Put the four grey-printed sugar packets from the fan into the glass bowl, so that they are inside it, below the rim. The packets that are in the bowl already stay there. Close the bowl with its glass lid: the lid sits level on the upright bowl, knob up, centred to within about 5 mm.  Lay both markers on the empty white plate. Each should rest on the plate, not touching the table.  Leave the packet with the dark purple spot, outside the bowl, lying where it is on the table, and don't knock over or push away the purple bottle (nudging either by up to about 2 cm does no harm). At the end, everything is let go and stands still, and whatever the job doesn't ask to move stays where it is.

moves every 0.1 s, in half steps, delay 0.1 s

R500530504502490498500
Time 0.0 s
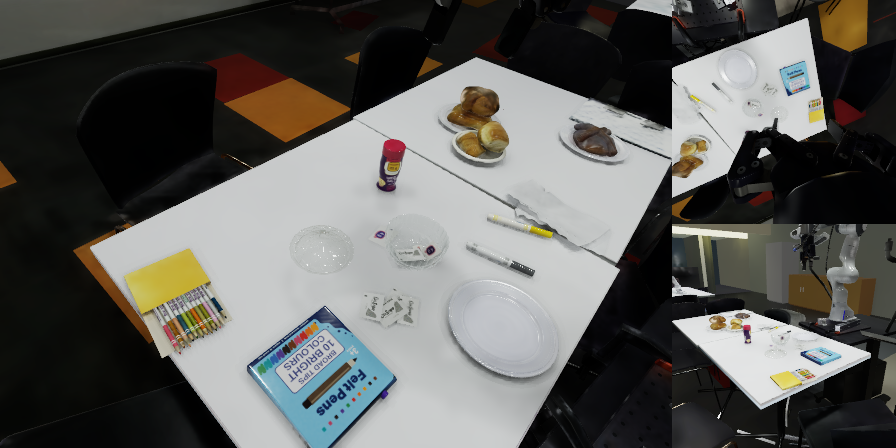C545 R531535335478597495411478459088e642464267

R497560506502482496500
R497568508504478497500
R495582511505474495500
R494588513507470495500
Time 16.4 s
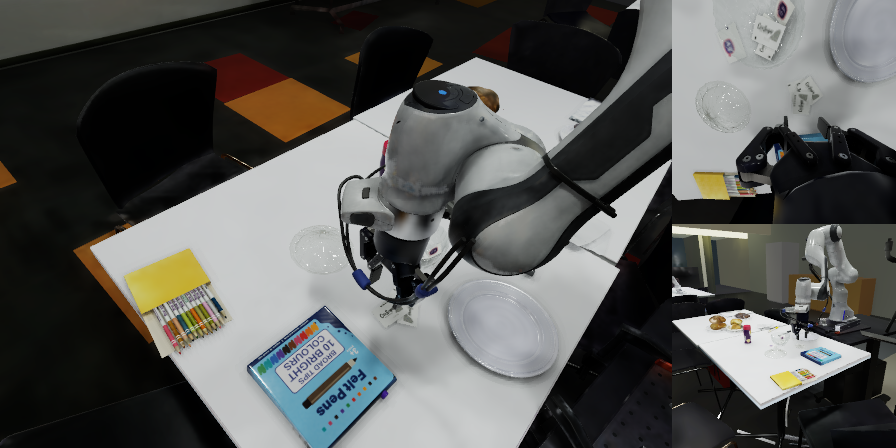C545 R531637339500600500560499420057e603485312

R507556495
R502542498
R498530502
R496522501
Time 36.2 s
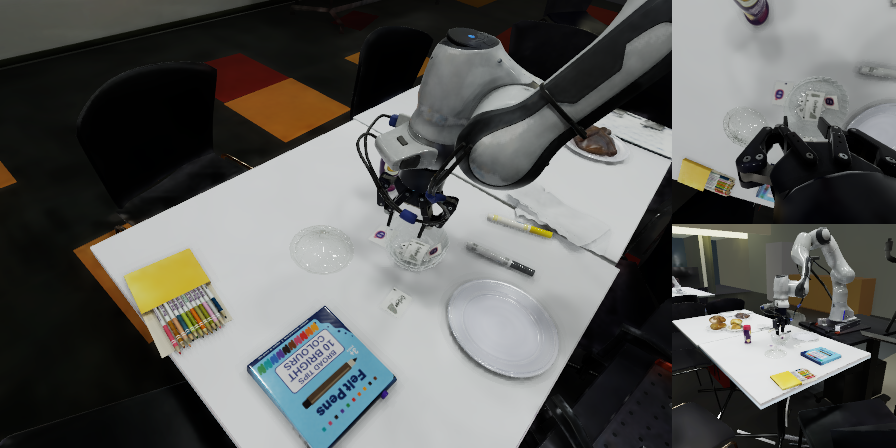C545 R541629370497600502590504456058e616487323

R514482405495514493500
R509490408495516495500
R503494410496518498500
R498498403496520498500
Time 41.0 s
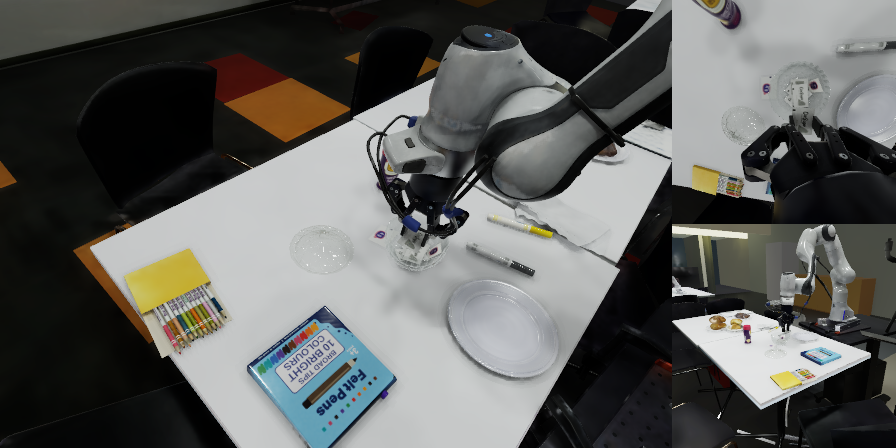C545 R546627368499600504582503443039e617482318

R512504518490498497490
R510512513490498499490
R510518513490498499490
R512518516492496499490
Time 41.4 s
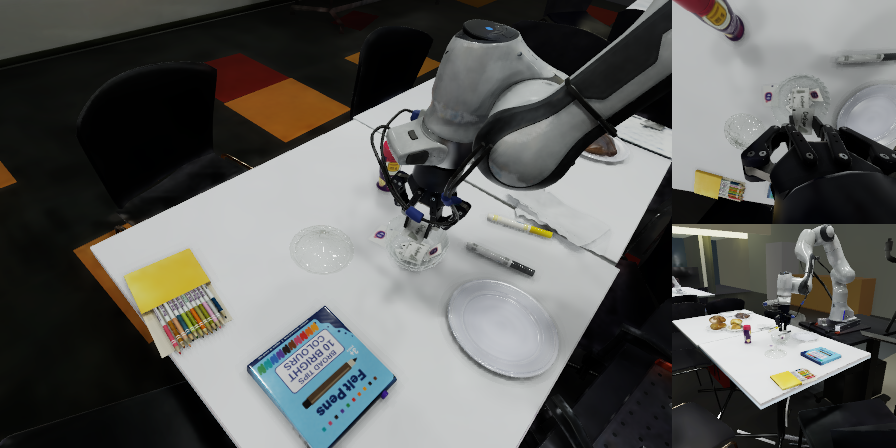C545 R547628371499600503582502442039e618483320

R510516513492496499490
R508514513494496499490
R508512513494496499490
R508512515494496499490
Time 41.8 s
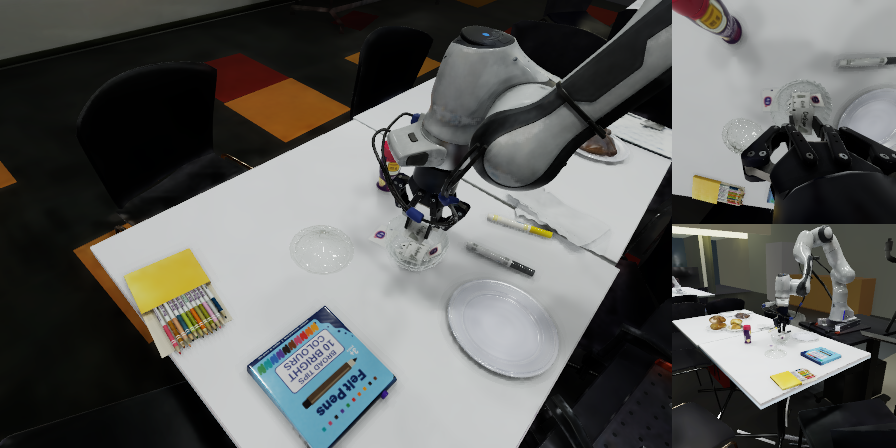C545 R548630373499600502582502442039e617485322

R508510513494496499490
R507506509496496500490
R505502505496496500490
R504500502496496500490
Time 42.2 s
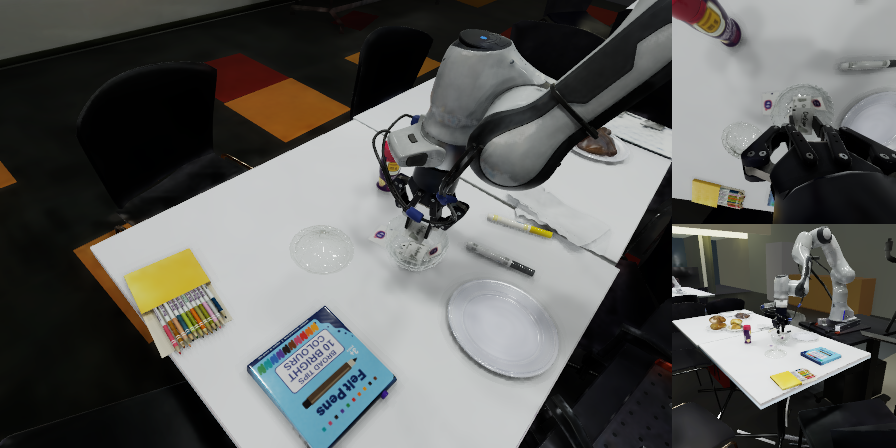C545 R549632374500600501581501442039e617486323

R504498502496496500490
R504498502496496500490
R504498500
R504498499
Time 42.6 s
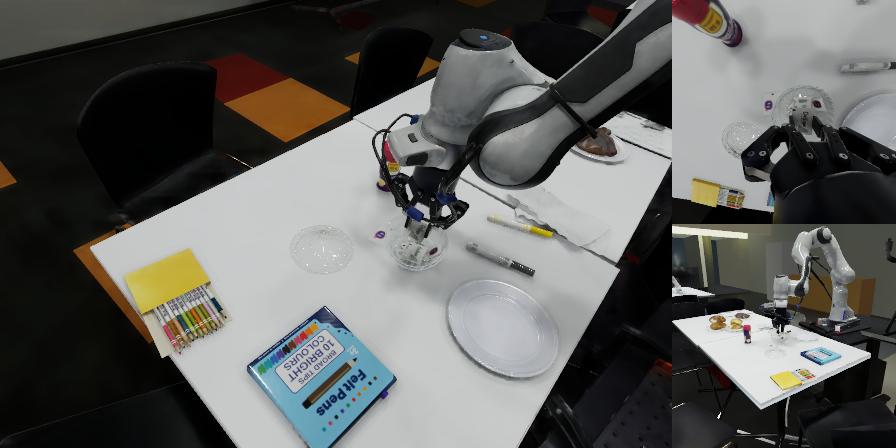C545 R549631375500600502582501443039e617486324

R501498494
R497498492
R497498494
R497498496
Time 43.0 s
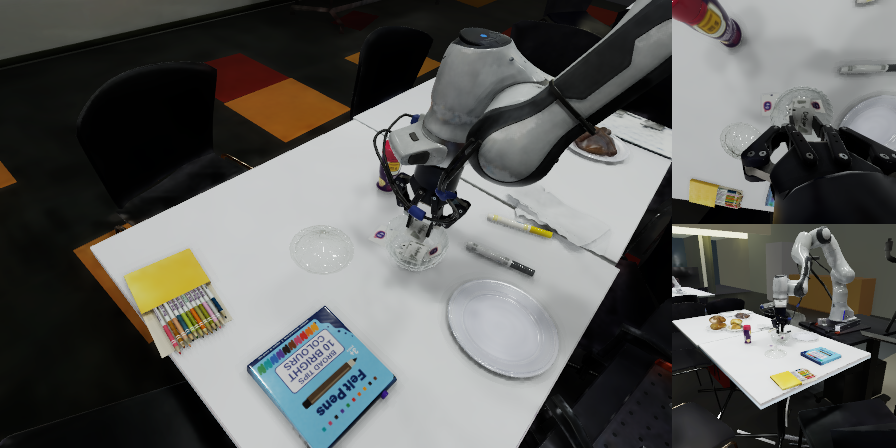C545 R549631375500600500582500443039e618486324

hold
hold
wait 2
R500526502
R500550502
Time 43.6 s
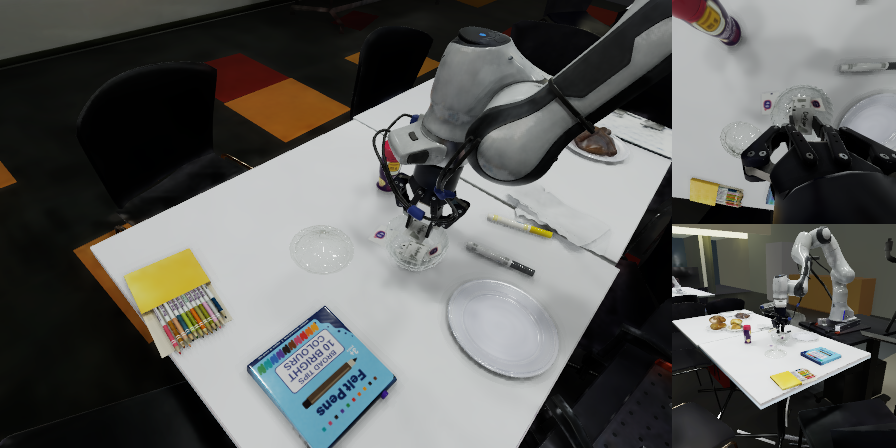C545 R549631375500600499582500443039e618487325

R498564504
R497572510
R492558515506498501490
R490542515508498501490
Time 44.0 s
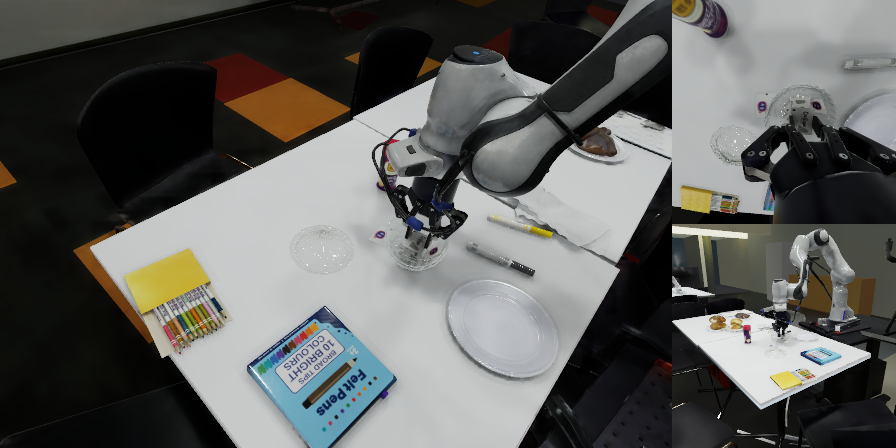C545 R550640373500600496582498443039e616491328

R490522515508498501514
R490510515510500501510
R492504513510500501510
R495502511510500501505
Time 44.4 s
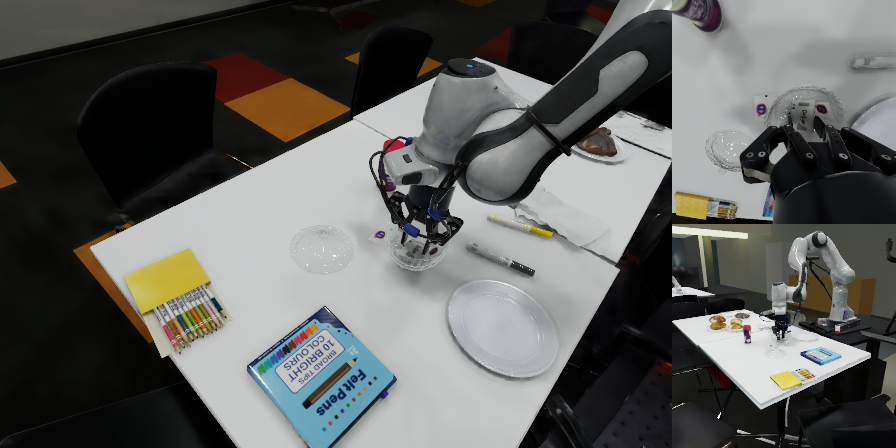C545 R549642374500600496582498443049e615493330

R497504512510500501500
R497504510508500501500
R497504506506500499500
hold
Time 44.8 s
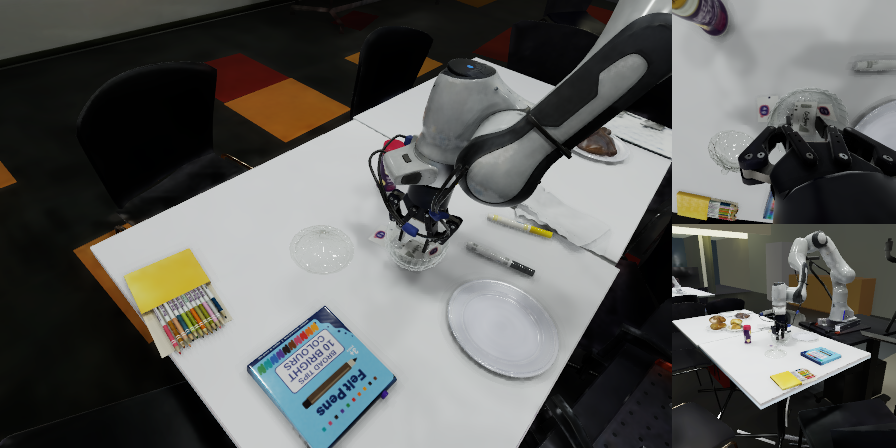C545 R549642375500600498583499444049e615493330

hold
hold
hold
R504460502
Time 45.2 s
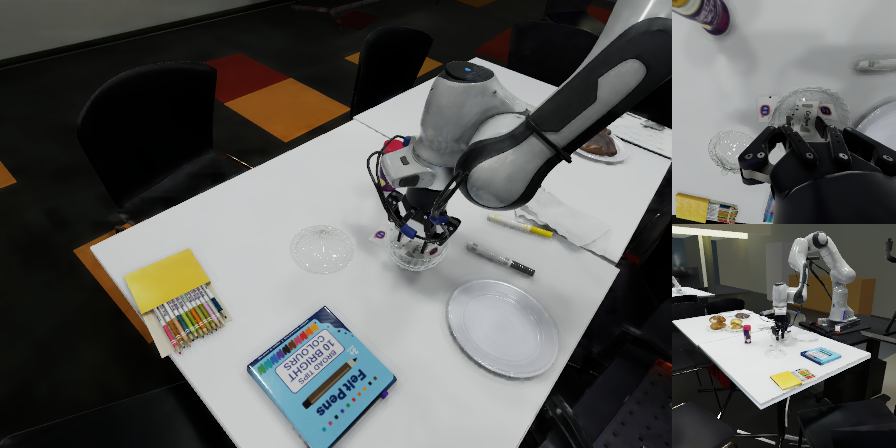C545 R548643375500600500583500444049e614493329

R502420500
R478390499500508500495
R457372493498516500495
R437400486496522498495
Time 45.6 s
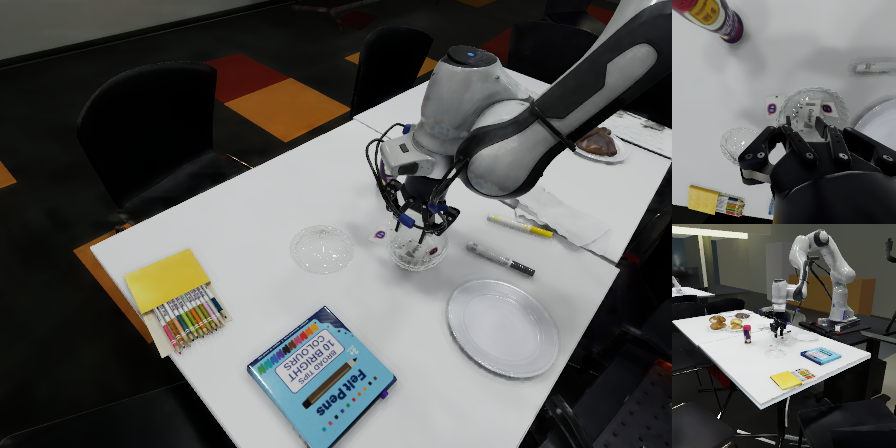C545 R545633378498600502581503441044e614490326

R424434482494526497500
R414470481492528497500
R430490481490524497500
R425502487490524497500
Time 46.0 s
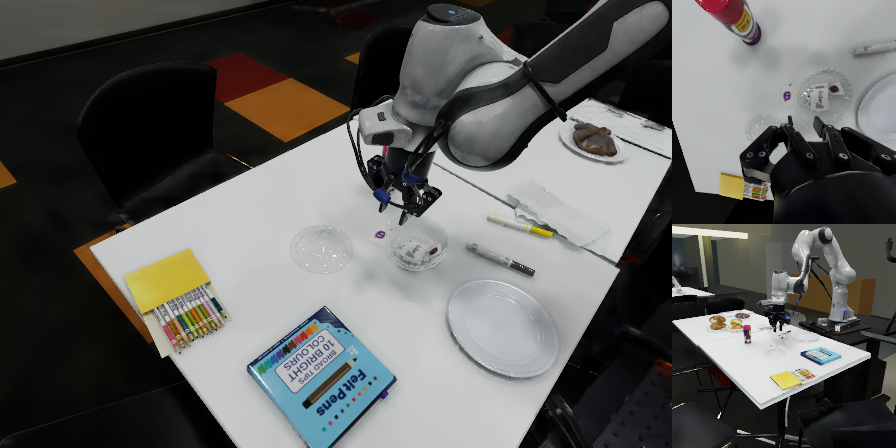C545 R533624376498600503573504432044e612488323

R420506494492526497500
R410506497492530497500
R424504497492524497500
R420506496490526497500
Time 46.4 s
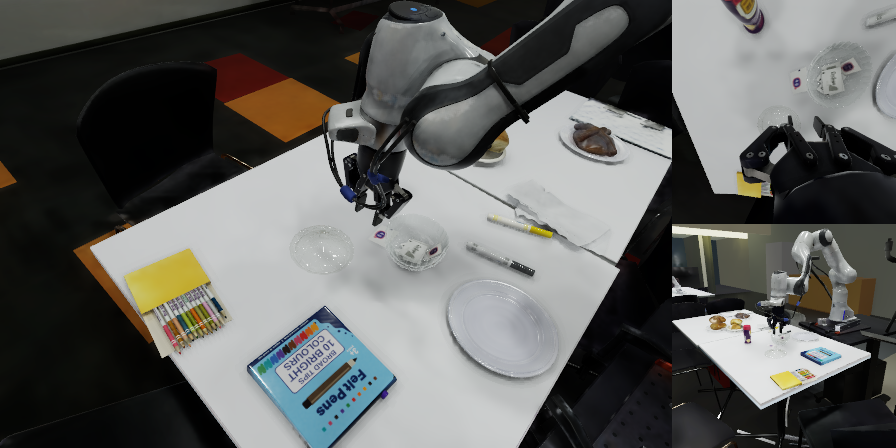C545 R521625376498600504565504424044e606493323

R418506498490528497500
R411506499492530497500
R424506499492524499500
R444526495492518497500
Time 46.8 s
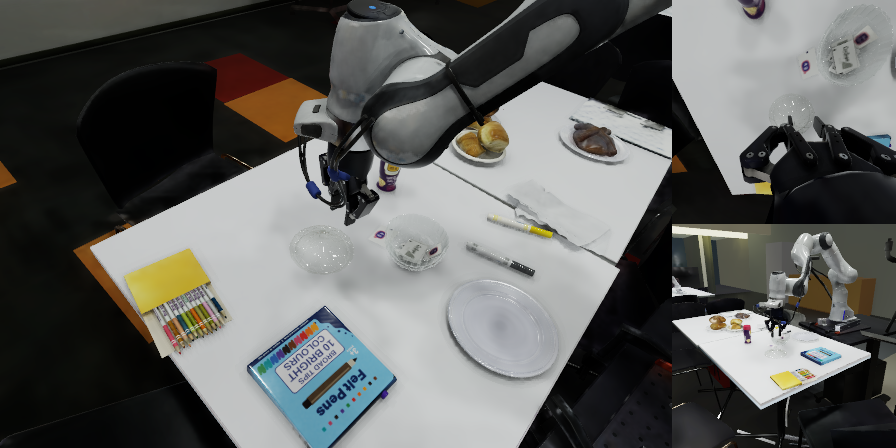C545 R509625376498600504554504416044e599498324

R464540496490512497500
R480548498490508497500
R486546498490506497500
R488536499492506497500
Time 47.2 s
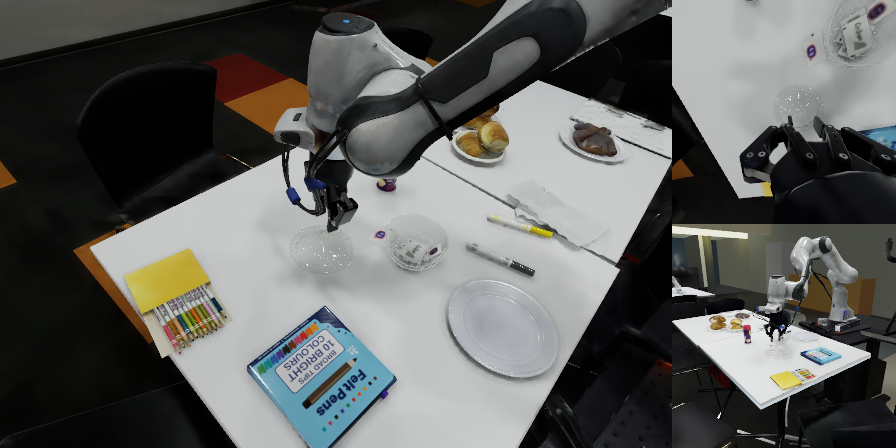C545 R505631376499600503551503414044e595504325

R488526499494504499500
R490520497494504499500
R492518497
R494518497
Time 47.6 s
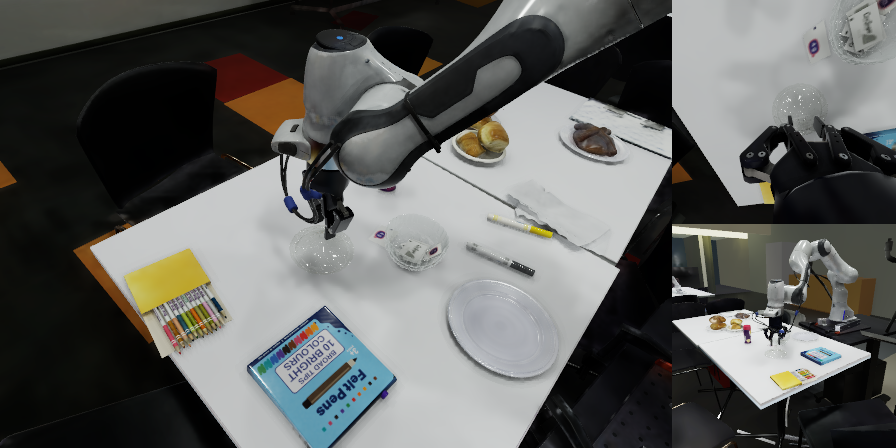C545 R504635376500600502550502413044e593507326

R494520497
R494518497
R492512497
R492506499
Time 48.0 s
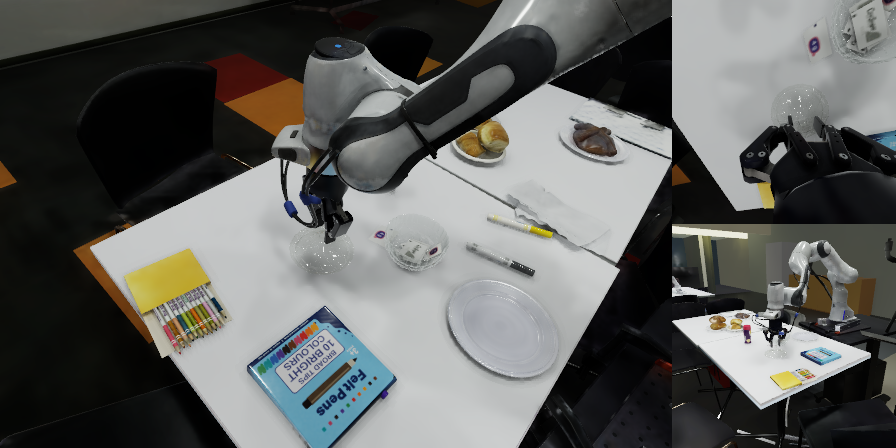C545 R504638376500600501549501413044e592509326

R492502499
R494500499
R494500497
R497500496
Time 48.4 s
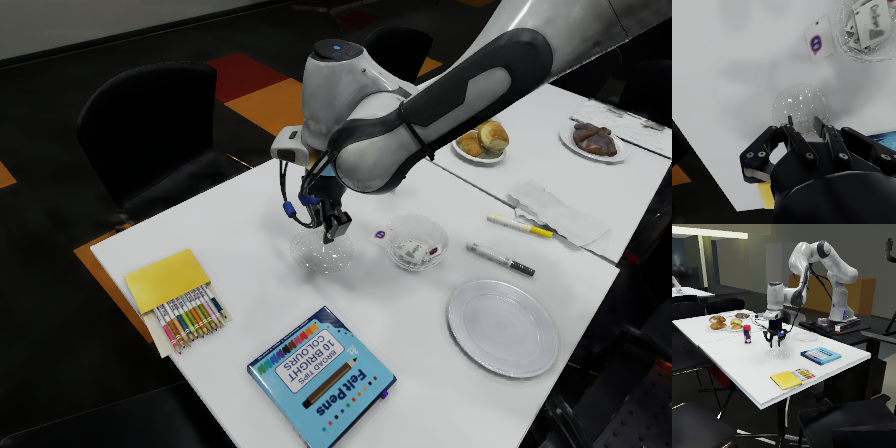C545 R504638376499600501549501413044e592509327

R499500496
hold
R504500499
R504500499
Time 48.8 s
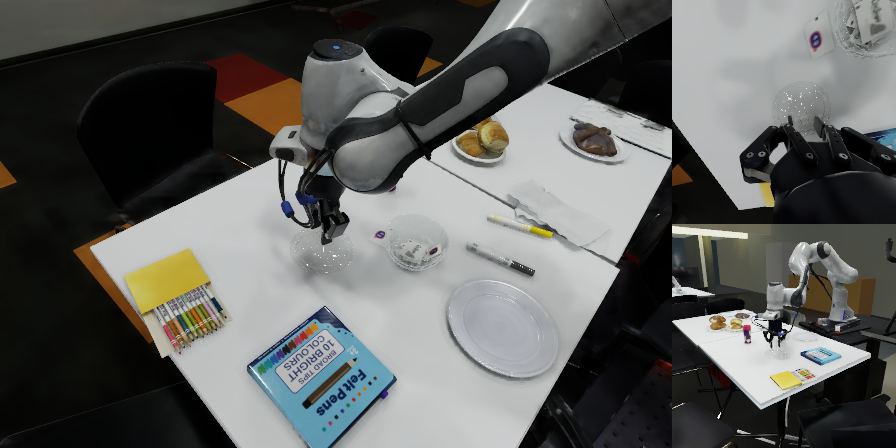C545 R503638375499600500548501412044e592510327

R504498499
R504498499
R504498499
hold
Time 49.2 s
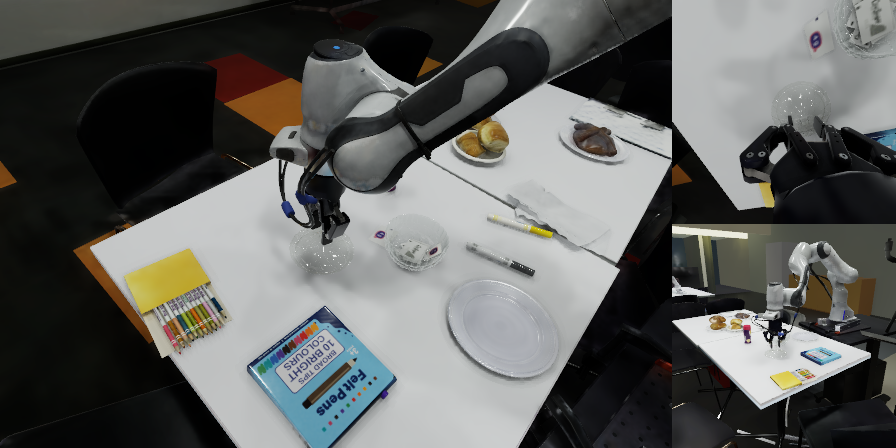C545 R503638375499600500549500413044e592510327

hold
hold
hold
R500498500500500500460
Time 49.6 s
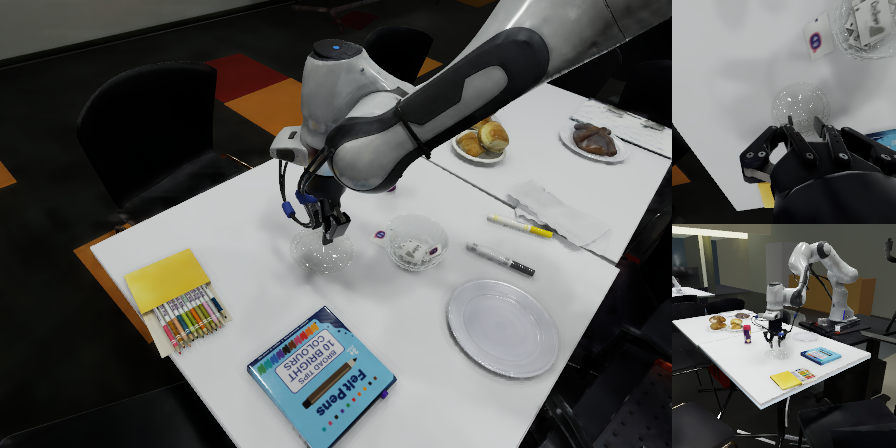C545 R503638375500600500549500413044e592510327

R500498500500500500460
R500498500500500500460
R500498500500500500469
R500500498500500500480
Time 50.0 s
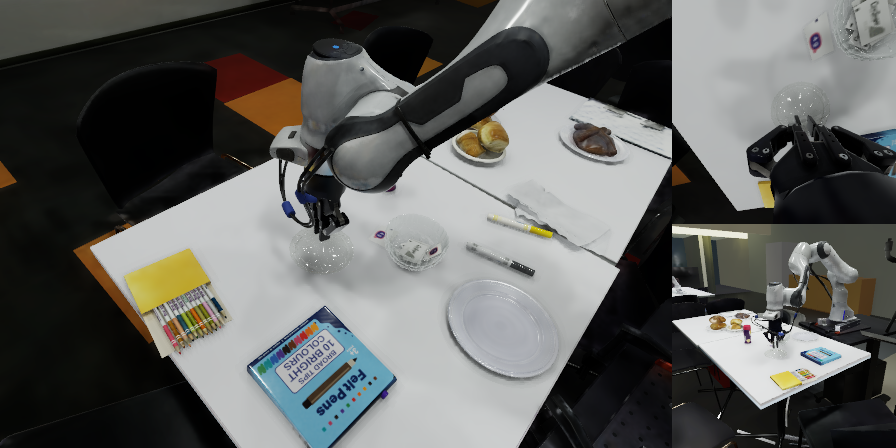C545 R503637376500600500549500413014e592510327

R502502496500500500485
R502502496500500500485
R502500498500500500485
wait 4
R502462498
R502424498
R517382496
R531350496
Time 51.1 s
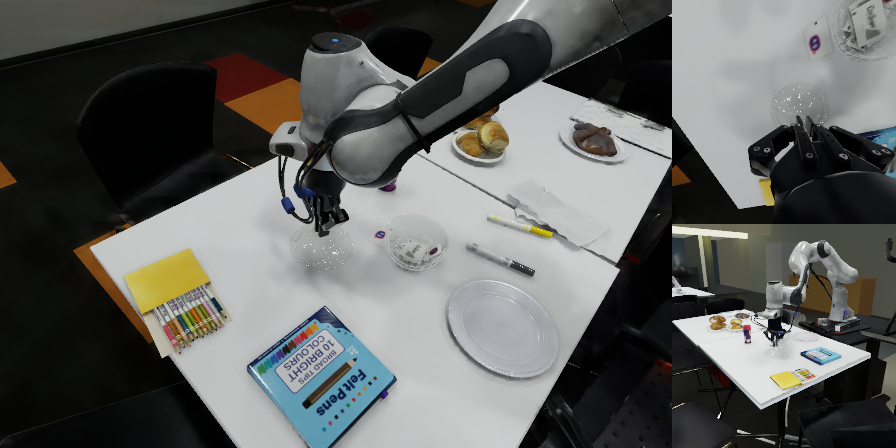C545 R503633376500600500549500413014e594506325

R562374492
R594412488
R615450484
R597478482
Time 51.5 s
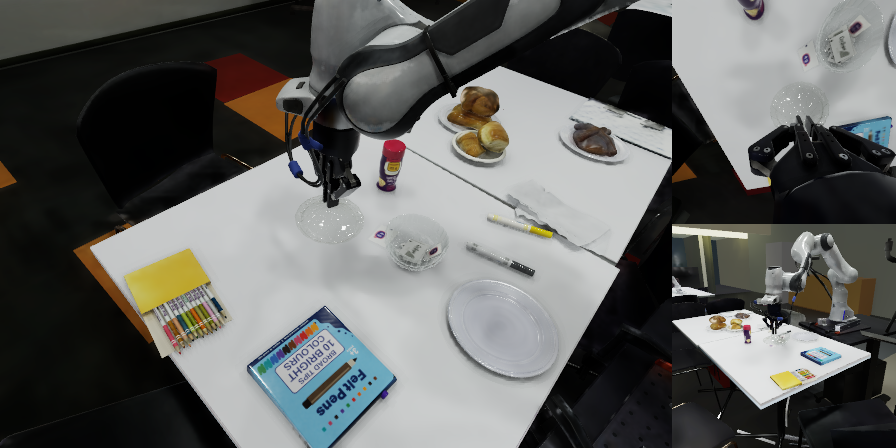C545 R511617377501600500549500413014e599496322

R591488483
R587490483
R595490484501498506490
R576486485503498506490
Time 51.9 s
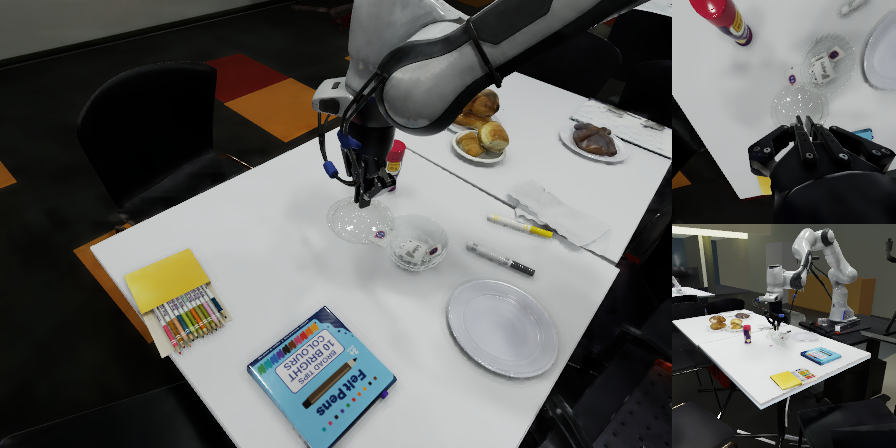C545 R524618377502600498549498413014e606490320

R582482486503498506490
R584482486503498506490
R591482485503500506490
R576482487503500506490
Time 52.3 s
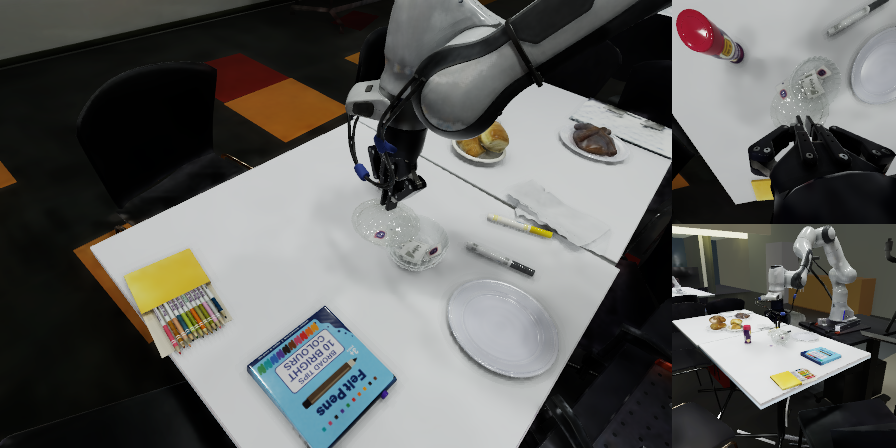C545 R536618376502600498549497413014e612485318

R568490488503500504490
R556496487505498505490
R546502488505498507490
R538502489505498507490
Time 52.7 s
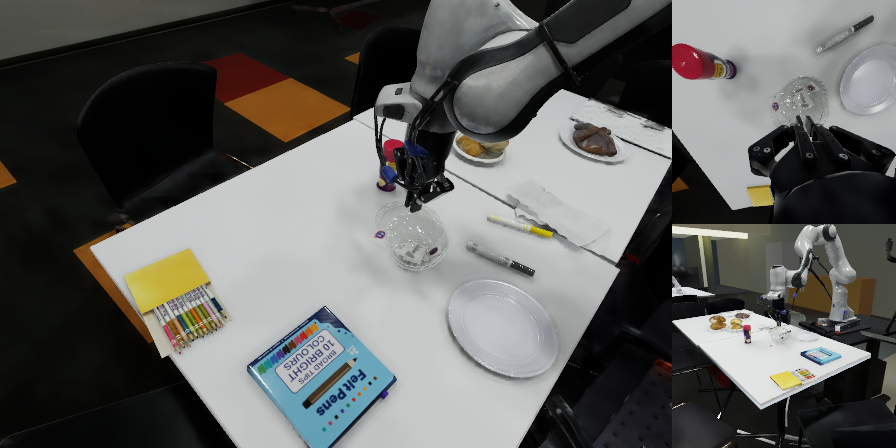C545 R545619376502600498549497413014e616482316

R527506493503498506490
R517506496503498504490
R508506497505500505490
R502508500505500507490
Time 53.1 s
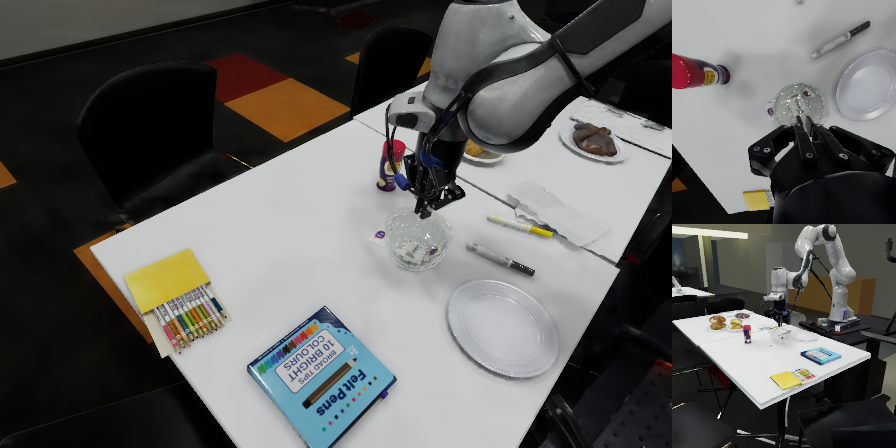C545 R549621375502600497549497413014e617481316

R502512502505500507490
R501514504505500505490
R501514504505500505490
R499512506505498505490
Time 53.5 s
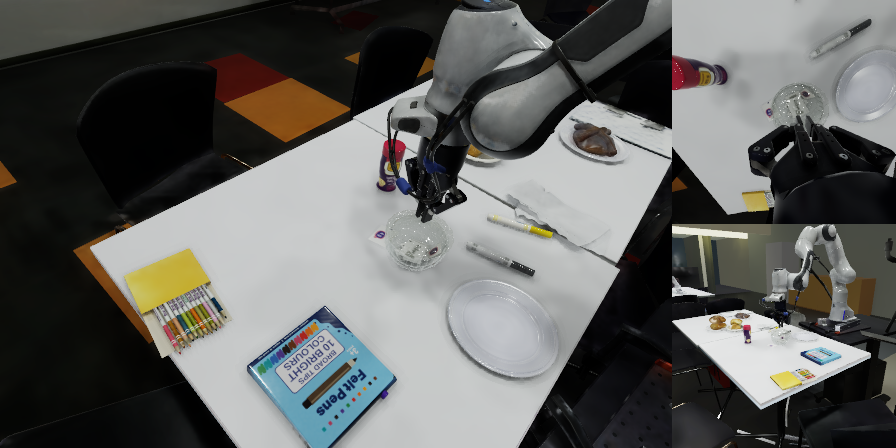C545 R549622374501600498549497413014e617481317

R497508506505498505490
R495504507505498505490
R495502507505498505490
R497500508506498503490
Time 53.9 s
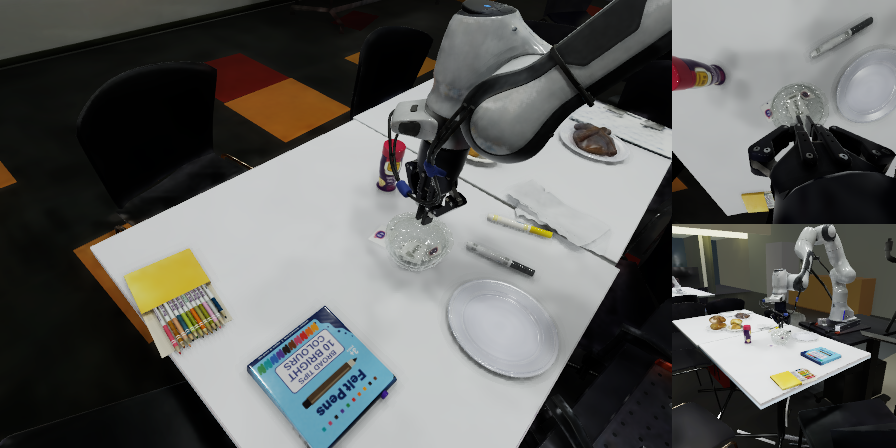C545 R549623374501600497549497413014e617482317

R497500508506498503490
R499500506506498503490
R500502504
hold
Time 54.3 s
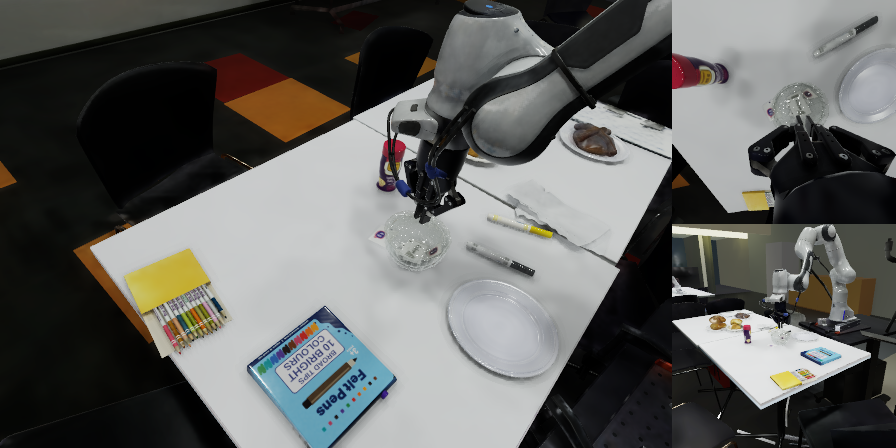C545 R549623375500600500550500413014e617482317

hold
hold
hold
hold
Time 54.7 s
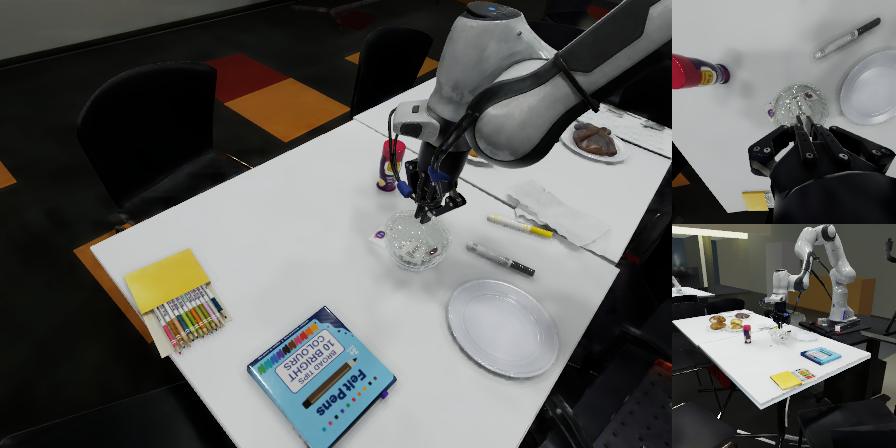C545 R549624375500600500550500413014e617482317

hold
hold
hold
hold
